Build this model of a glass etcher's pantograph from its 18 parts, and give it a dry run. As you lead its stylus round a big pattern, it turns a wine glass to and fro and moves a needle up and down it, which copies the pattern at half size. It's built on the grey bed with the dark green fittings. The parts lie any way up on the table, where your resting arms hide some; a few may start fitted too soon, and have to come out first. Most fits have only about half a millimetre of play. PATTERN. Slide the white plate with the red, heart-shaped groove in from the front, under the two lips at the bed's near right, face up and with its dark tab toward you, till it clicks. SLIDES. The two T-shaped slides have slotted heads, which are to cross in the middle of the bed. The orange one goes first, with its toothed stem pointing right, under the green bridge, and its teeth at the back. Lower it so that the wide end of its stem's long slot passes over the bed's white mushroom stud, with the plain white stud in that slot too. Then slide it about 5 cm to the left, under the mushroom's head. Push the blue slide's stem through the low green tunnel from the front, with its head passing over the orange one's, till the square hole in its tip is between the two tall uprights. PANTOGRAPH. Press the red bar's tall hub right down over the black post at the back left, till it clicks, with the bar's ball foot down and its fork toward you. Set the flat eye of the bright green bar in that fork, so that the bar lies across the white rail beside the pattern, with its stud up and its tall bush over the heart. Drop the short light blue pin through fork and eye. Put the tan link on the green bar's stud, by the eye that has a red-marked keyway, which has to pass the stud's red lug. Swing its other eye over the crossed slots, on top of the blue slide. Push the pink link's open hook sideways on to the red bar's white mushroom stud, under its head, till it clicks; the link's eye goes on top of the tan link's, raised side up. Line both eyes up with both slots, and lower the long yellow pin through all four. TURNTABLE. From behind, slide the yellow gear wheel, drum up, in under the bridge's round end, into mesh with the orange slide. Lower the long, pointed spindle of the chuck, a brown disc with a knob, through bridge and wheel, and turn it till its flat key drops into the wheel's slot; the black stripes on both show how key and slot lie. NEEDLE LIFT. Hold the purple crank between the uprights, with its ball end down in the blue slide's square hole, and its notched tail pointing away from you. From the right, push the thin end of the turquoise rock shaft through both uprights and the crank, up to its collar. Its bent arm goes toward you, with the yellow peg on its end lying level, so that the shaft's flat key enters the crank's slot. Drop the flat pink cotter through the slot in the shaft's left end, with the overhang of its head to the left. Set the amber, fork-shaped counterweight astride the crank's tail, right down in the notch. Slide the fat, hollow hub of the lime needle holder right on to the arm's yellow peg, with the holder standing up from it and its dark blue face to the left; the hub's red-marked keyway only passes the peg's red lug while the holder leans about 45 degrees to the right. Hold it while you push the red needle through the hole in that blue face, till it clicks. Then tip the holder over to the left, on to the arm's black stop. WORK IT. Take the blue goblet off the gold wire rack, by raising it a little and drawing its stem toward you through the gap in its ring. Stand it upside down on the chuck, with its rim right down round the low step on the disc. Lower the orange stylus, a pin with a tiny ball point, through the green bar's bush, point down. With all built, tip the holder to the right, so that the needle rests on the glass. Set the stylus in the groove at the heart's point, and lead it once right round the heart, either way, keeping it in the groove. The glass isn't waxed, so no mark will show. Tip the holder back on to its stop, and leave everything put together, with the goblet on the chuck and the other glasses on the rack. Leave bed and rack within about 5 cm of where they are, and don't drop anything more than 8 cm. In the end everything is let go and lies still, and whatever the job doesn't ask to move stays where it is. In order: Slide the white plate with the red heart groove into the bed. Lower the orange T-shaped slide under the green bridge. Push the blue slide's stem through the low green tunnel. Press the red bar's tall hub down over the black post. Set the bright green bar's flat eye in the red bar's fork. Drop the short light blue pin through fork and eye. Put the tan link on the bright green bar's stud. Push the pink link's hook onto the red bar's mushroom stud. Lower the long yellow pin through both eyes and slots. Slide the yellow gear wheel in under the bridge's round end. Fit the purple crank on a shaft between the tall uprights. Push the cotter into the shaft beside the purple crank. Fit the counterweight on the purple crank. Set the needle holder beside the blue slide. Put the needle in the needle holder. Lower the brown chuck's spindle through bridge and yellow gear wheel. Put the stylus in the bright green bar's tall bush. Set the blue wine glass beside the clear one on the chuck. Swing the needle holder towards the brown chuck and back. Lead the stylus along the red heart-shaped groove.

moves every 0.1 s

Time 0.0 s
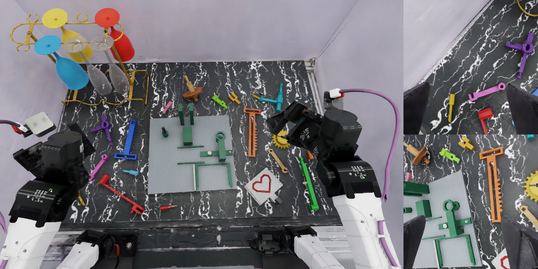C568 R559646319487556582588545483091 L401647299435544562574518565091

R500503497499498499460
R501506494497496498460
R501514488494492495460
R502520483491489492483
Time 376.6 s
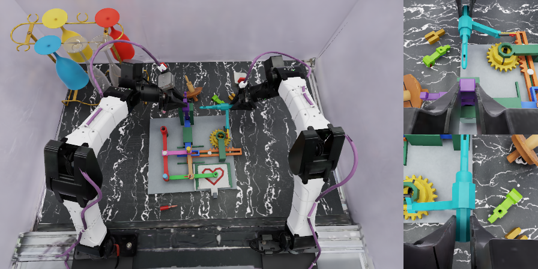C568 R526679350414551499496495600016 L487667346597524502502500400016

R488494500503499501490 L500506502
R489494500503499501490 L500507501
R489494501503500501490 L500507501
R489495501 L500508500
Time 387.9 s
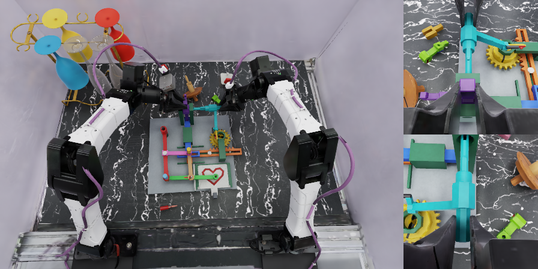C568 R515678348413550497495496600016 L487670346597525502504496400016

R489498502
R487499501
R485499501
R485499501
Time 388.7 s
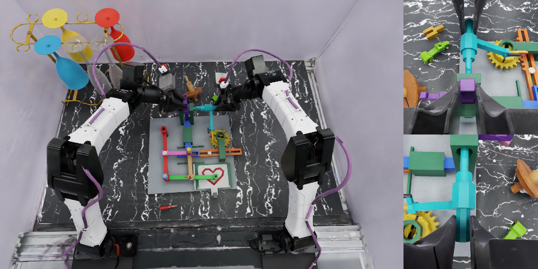C568 R511678348413550497495497600016 L487670347597525503504497400016

R487500501
R487500500
R489500500
R490500500
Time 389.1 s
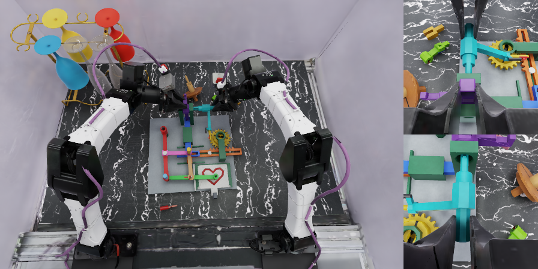C568 R509678348413550497495497600016 L487670347597525503504497400016

R492500500
R492500500
R492500500
R492499500
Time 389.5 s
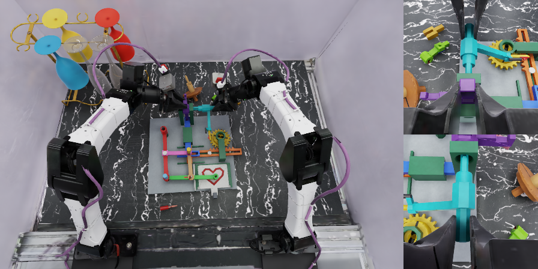C568 R509678348413550497495498600016 L487670347597525503503497400016

R492499500
R493499500
R493497500
R496496500
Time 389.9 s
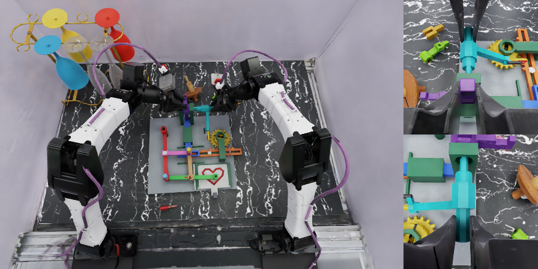C568 R508679348413549497495497600016 L487671347597525502503497400016

R497496500
R497496500
R497496500
R498496500
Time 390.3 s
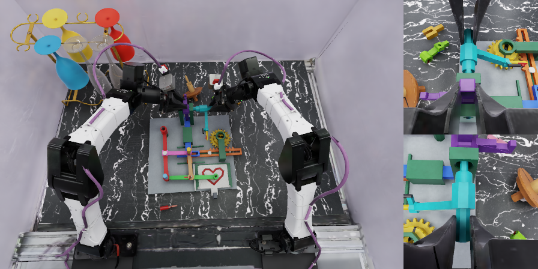C568 R506678348413550497494495600016 L487671347597525502503497400016

R502497500
R506497500
R508497500
R508497499
R506497499498500500490
R503497498
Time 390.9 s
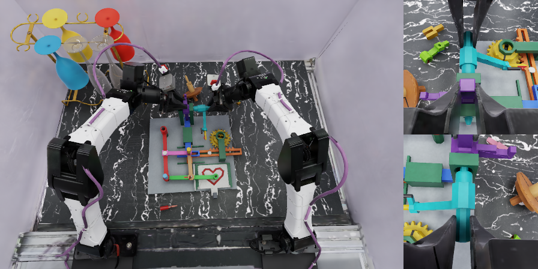C568 R505678348413550497494494600016 L487671347597525502503497400016

R500497498496500499490
R497497499496500499490
R495498499496500499490
R493501499496499500490
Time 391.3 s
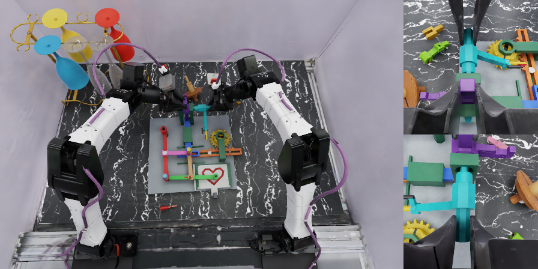C568 R506677348414551497494495600016 L487671347597525502503497400016

R493501500496500500490
R492502500496500500490
R490501500497500501490
R489501500497500501490
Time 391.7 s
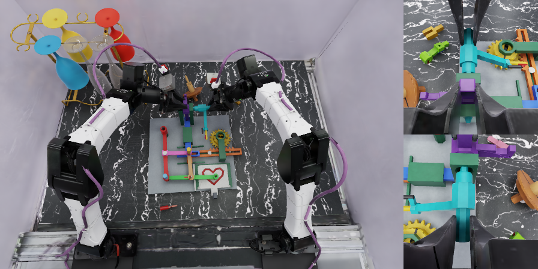C568 R506677348414551497494497600016 L487671347597525502503497400016

R487501500497499501490
R486501500
R484501500
R483501500
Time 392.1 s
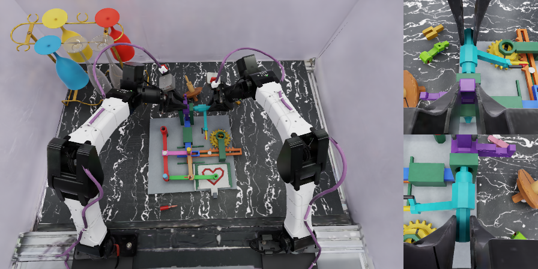C568 R506677348414551497495498600016 L487670347597525502503497400016

R482501500
R481501500
R481501500
R481501500
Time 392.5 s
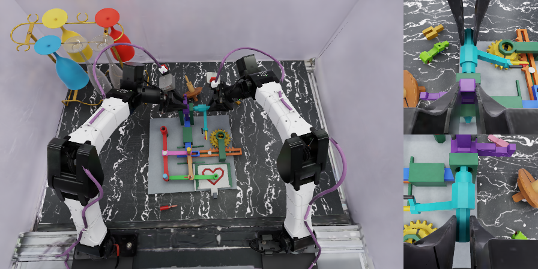C568 R506677348414552497496499600016 L487670347597525502503497400016

R481501500
R481501500
R482501501
R482501501502497502490
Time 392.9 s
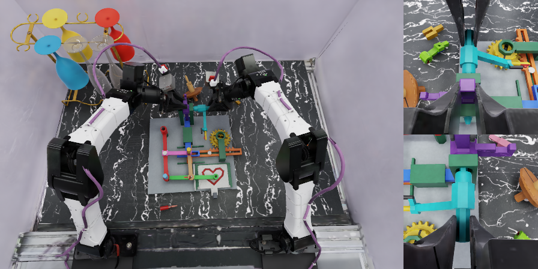C568 R505677348415552496497501600016 L487670346597525502503497400016

R483501501502497502490
R485501501502497503490
R486500501502497503490
R489500501502498503490
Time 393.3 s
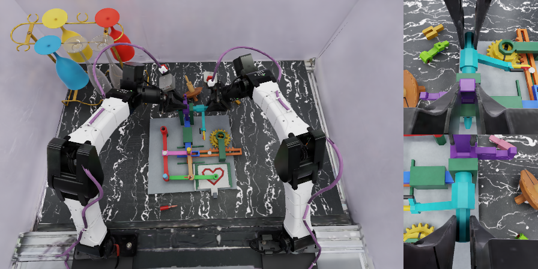C568 R504677348415553496496501600016 L487671347597525502503497400016

R489500501502497503490
R489500501502497503490
R489500501502497503490
R489500501502497503490
R488500501503497503490
R489500501503497503490
R489500501503497503490
R489500501503497503490
R489500501503497503490
R493500501501498503490 L500500500500500500519
R497501501499498503490 L500499500500500500519
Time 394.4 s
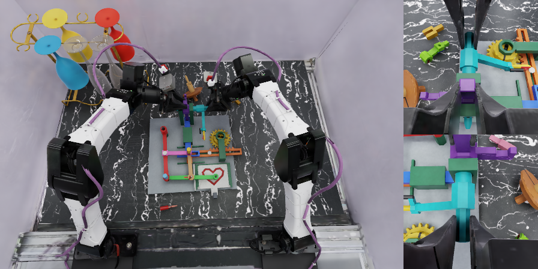C568 R504677348415553496496502600016 L487671347597525503504497400024

R498502502500498503490 L500499500500500500518
R500503503 L502498498
R500503502 L503497496500502498500
R500503502501498502490 L503497496500502498500
R497502502501498503490 L503497496500502498500
R495501501501497504490 L503497496500502498500
R492500500501497504490 L503497496500502498500
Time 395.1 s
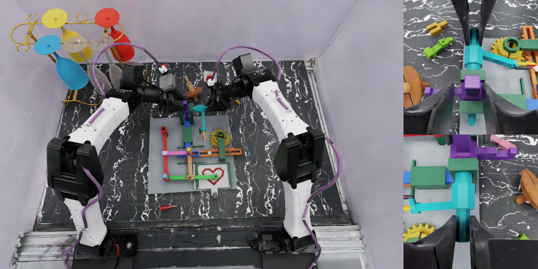C568 R504677348415553496496503600016 L487671348596527505506498400034

R490499499501496505490 L502497496
R490499499501496505490 L502498496
R488499499501496505490 L501499496
R487499498501496505490 L501500497
